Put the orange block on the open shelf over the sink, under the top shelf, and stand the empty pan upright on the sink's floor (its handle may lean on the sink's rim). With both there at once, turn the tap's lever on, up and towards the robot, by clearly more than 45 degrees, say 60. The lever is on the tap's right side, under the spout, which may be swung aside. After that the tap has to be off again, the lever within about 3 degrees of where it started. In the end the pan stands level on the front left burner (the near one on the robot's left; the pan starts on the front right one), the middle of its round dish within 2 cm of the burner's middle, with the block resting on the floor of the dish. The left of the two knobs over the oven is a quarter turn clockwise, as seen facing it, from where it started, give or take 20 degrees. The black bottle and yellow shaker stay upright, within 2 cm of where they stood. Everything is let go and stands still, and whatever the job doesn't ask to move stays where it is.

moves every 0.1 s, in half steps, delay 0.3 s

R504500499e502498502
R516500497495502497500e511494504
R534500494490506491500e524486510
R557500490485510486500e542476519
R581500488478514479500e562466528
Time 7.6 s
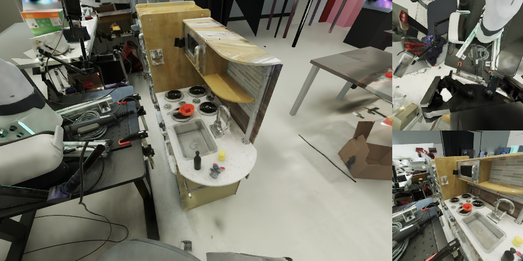C545 R422540375492594468443522579087e318457354

R604500490473516474500e581458537
R625500497471516471500e603452547
R645506504470516467500e623450554
R661516513472516464500e640452561
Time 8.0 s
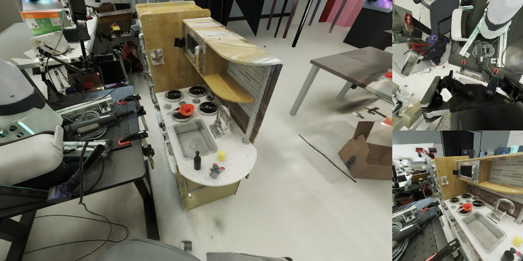C545 R429541373497593463448530579087e321455355

R671528528475514462500e657458565
R680544542481510461500e670466566
R683562560487506460500e679478565
R682582579493502459500e687492563
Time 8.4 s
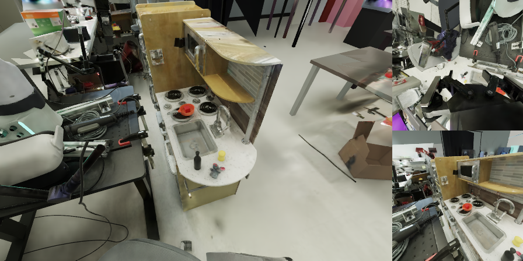C545 R447542373511586450460549577087e335449361

R675602596502498461500e693508560
R663624612510496464500e695524558
R647644627519494468500e694540554
R627660639526492473500e689556551
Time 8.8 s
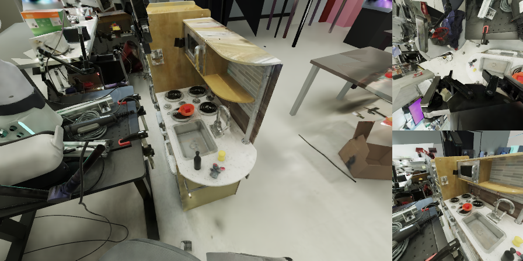C545 R471551381528579445473561574087e356446369

R604674647533492478500e684570544
R579686653540492485500e677584537
R554690653545494490500e665594529
R530690651548496498500e654602524
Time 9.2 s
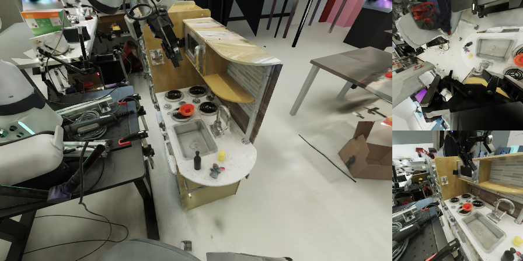C545 R489571399543577454479559578087e381450376

R506684645551498503500e639608519
R489674638550500508500e626610513
R475662628549502512500e611610507
R465644616547502514500e596606504
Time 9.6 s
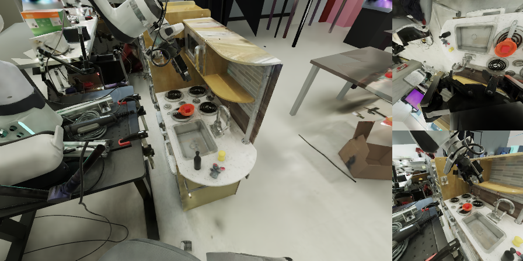C545 R493599420548583473477542588087e403462381

R461626604543504515500e582600502
R460606588537504516500e567590499
R466584575533504513500e554578497
R474562559526504510500e540562495
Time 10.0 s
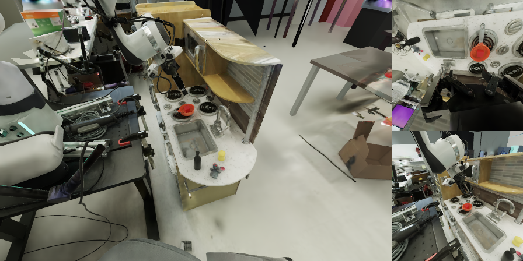C545 R486622438542590492475520595087e418475383

R487540543519504507500e528544495
R499520529513502504500e517528495
R508506521508502501500
R511498514508502499500
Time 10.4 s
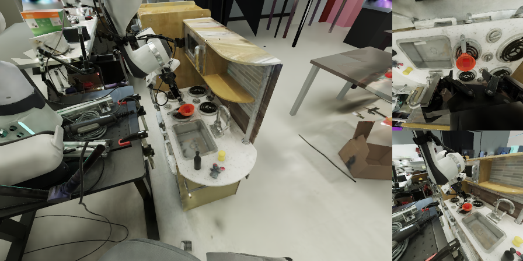C545 R479635447535593504476505597087e425485384

R510496512506500499500
R510496510
R510498509
R507498507
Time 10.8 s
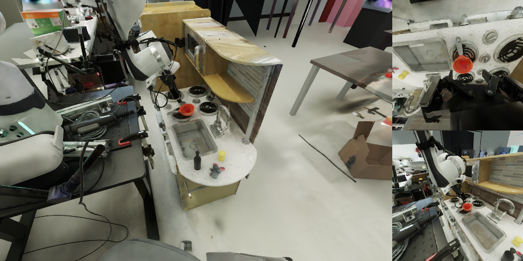C545 R478637449534594506476502597087e427488384

R505500505
hold
hold
hold
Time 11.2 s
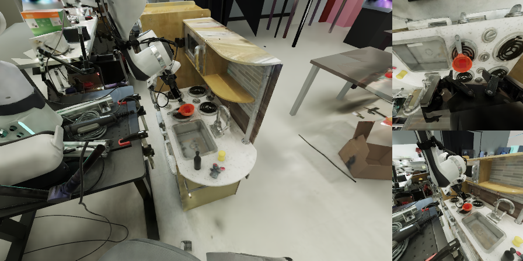C545 R479637450534594508476501597087e427488383

hold
hold
hold
hold
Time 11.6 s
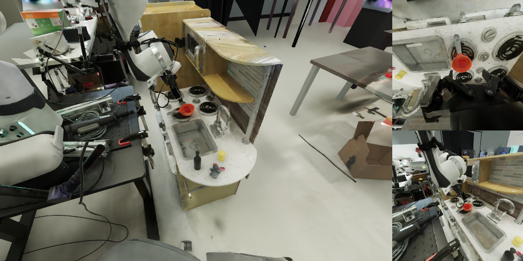C545 R479637450534594509476500597087e427489383

R501508496501494494460
R505516493504488489460
R506530489507478483460
R509540484509472480466
R513550482510468478475
R513552484512466478484
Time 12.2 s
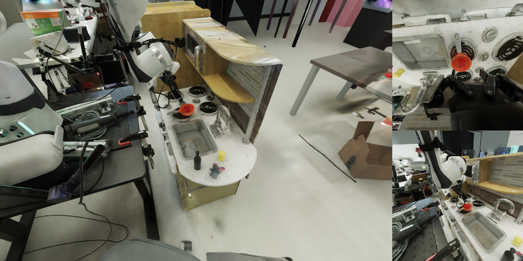C545 R479638450538592511472500596071e428490383

R519554495511470480493
R527556502509476482500
R531554513506486487500
R530548521503494491500e525570478
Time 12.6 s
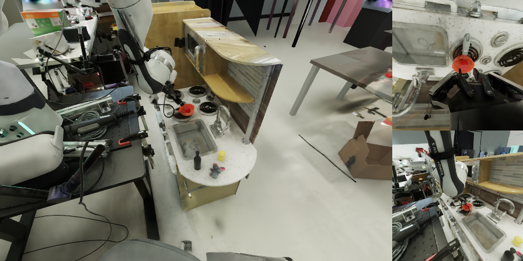C545 R480644447545586523455499589041e431495379

R527540526e520562486
R522530523
R519524515
R520522509
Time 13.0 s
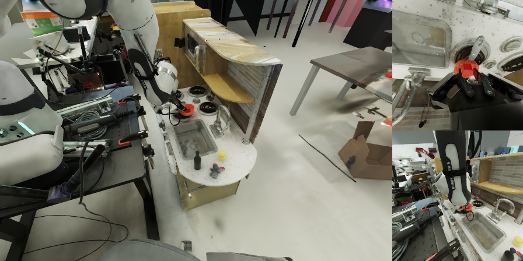C545 R484651447548583530449499586041e435504373

R517518507
R517518507e508532486
R514520508e508534486
R514520508
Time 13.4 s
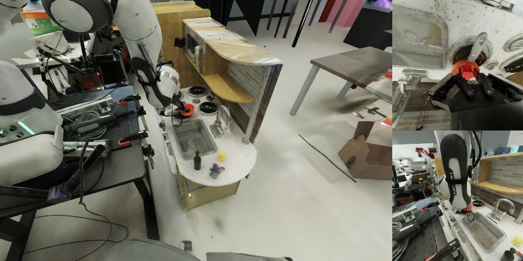C545 R486655449548582530449498586041e437510372

R511518502
R508512501
R506506501
R504502501
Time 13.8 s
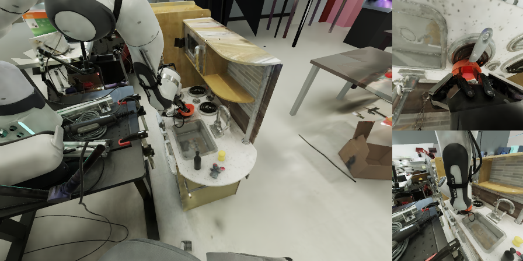C545 R487657450548582531448498586041e437513371

R504500499
hold
hold
hold
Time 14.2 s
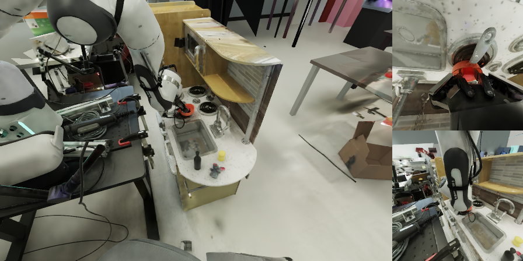C545 R488658451548582531448498585041e438514371

hold
hold
hold
hold
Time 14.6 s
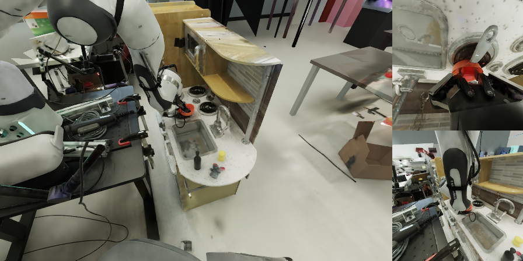C545 R488658451549582530448500585041e438515371

hold
R498500500502500500460
R498500500502500500460
R498500500500500500461
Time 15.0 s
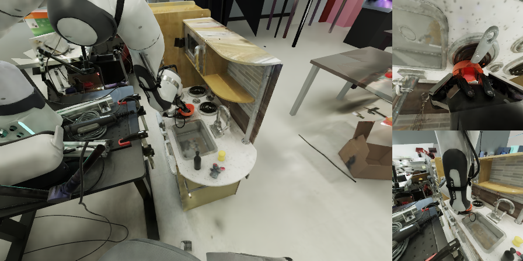C545 R488658450549582529448500585041e438515371

R500500500500498500469
R498500500500498500470
R498500500500498500470
hold
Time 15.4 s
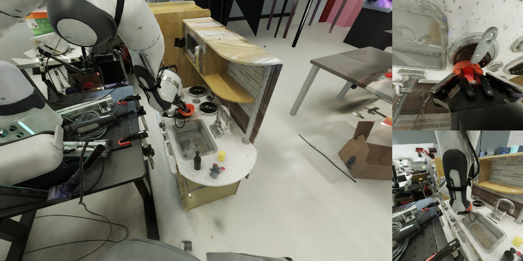C545 R488658451549582530448500586030e438515370

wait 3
R496474499
R494446499
R498402490
R505362479500502500490
R519336458498506500490
R515366457498506500490
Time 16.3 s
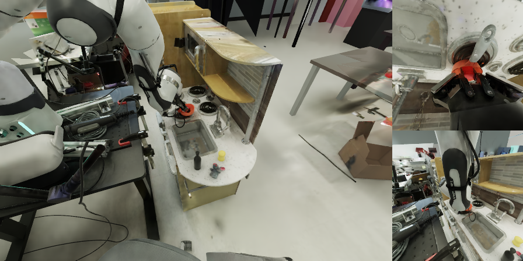C545 R488657451549582530448500585030e437513370

R519368446496508501490e456380477
R521370442496510503490
R526362437496510503490
R533348433498510502490
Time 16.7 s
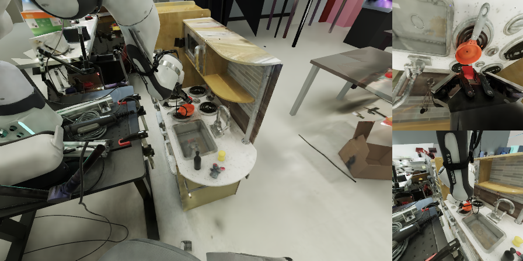C545 R492639449550581530449499586030e434500368

R537340429498512500490
R544342428498514500490
R549344429496514499490
R559376441496516499490
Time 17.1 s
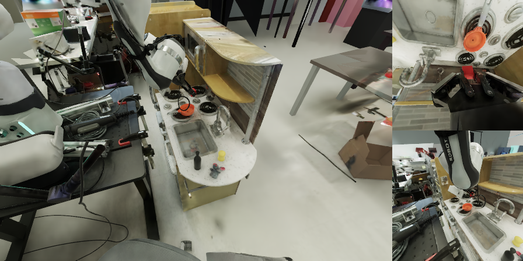C545 R498622442550582529452499588030e428487365

R570408456498518498490
R572436469498518498490
R554462485500512500490
R556478493500510500490
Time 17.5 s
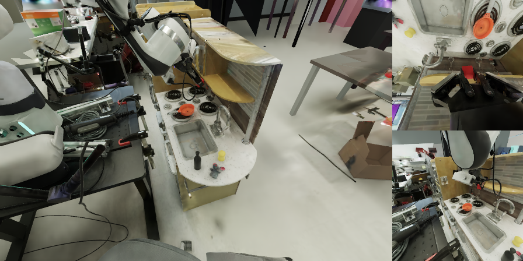C545 R508603432552582524458499591030e420475366

R556488497502510500490
R559492498502510500490
R559496500504510497490
R553502503502508498490
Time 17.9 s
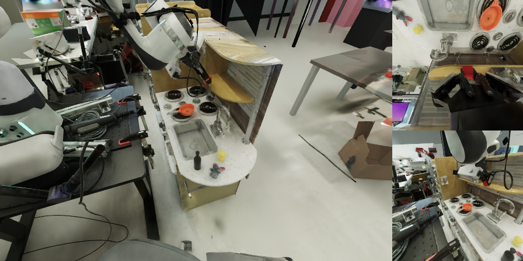C545 R515598428553583519465501594030e418473369

R543502503502508498490
R535508504500506498490
R529510505
R527512504
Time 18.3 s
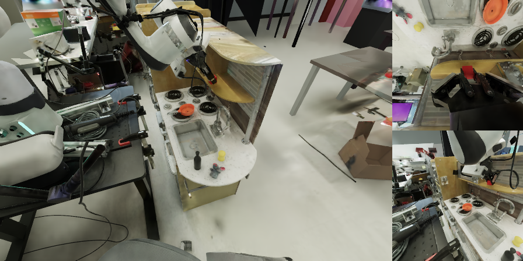C545 R521598427554582518468500595030e420475370

R527514504
R527514502
R527512502500506498490
R525506502
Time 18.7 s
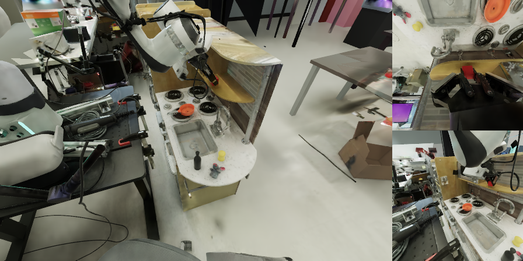C545 R522600427553583518469500595030e421477370

R523500504
R521498503
R519500503
R519500503
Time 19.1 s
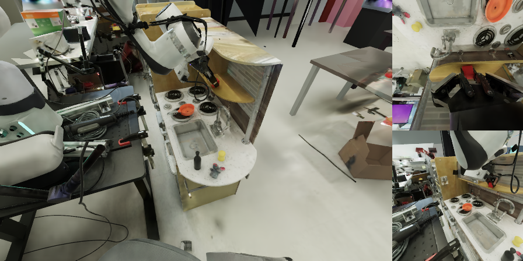C545 R523602427553583518469500595030e422478370

R519498503
R515500504
R511500502
R504500501
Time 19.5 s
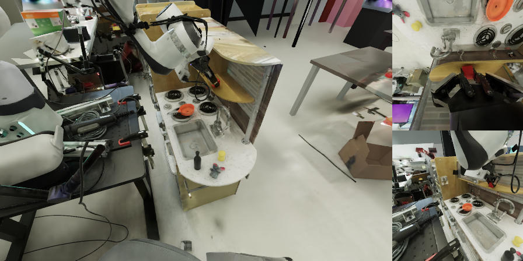C545 R524602427554583517469500595030e423479370

hold
hold
hold
hold
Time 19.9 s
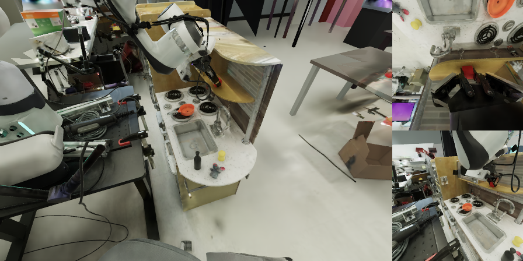C545 R526602428555582516471500596030e423479371

R498500498500500500516
R498500498500500500516
R498500498500498500516
R498498498500498500510
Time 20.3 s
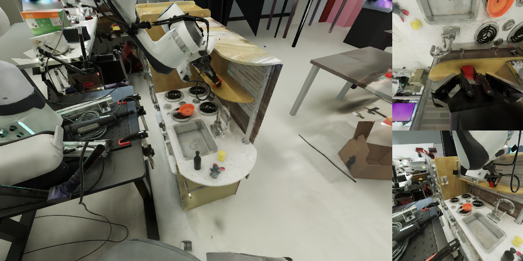C545 R526602428555582516471500596030e423479371

hold
hold
hold
hold
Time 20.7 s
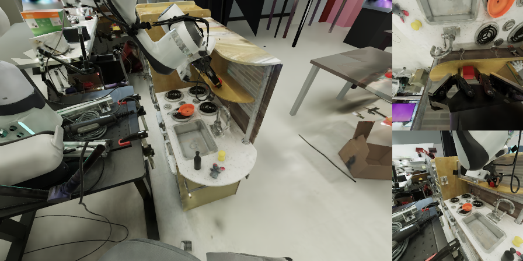C545 R526602427555582516472500596046e423479371

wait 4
R477486494
R455474487
R428468482
R407462477
R401460476
R397478489
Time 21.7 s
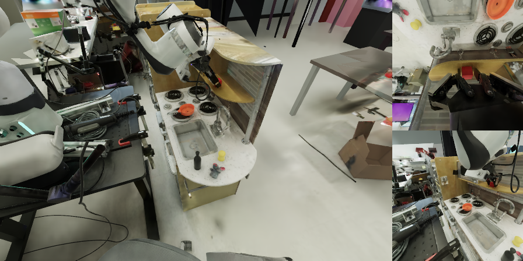C545 R524601428554582517469500595046e422478371

R395498502501506504500
R398516509499506504500
R407536514495504509500
R416548516492502514500
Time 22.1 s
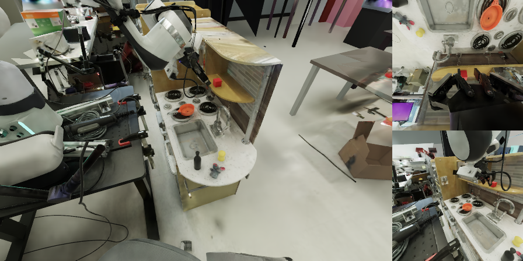C545 R512598426554582519468500595046e417471370

R424554517491502516500
R432562520487500520500
R437572521486498523500
R439580521484498527500
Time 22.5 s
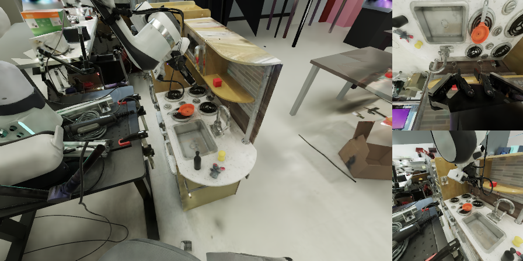C545 R498604430548586519467498594046e414469371

R438586519485496529500
R438590519485496529500
R437590521485494529500
R439586523485494529500
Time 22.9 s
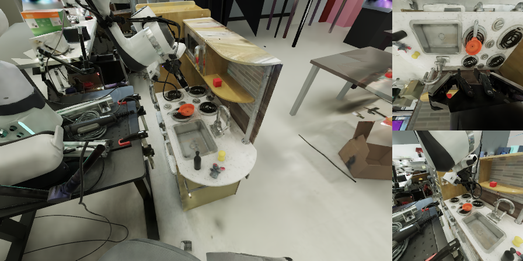C545 R489612434538591515466499594046e416471375

R443576522489494528500
R453566520490496524500
R466554516491498520500
R478546514492498515500
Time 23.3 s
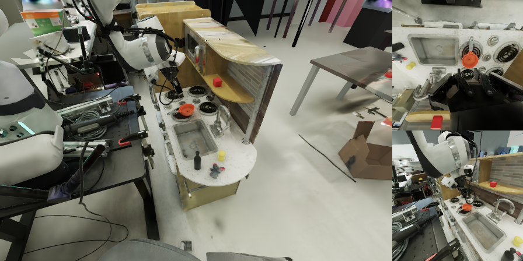C545 R480624437525596509463500593046e420476376

R484538513494500513500
R486532513496500513500
R488528510496500511500
R490526510496500511500
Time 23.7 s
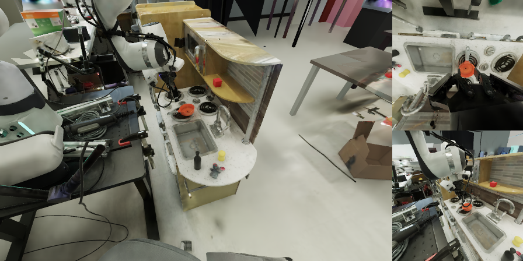C545 R474631439516598507461500592046e423480376

R489526508496500511500
R488524510496502511500
R489522508495502509500
R493518507495502507500
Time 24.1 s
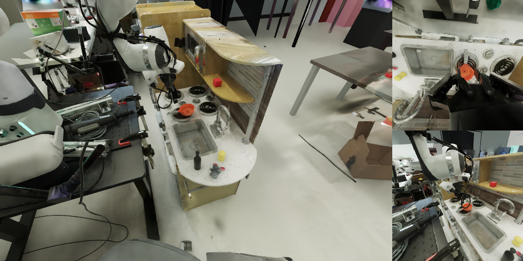C545 R472634440512599506460500591046e425483376

R495514505497502507500
R499510504497502505500
R498508502497502505500
R498508502
